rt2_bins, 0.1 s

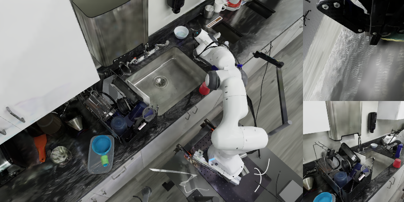R 457 -626 164, -54 -51 -67, 52 42 -74, 0. Camera 49 510 1491, 34 -31 -89, -67 -74 0

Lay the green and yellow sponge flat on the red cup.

0 131 129 128 128 127 131 254
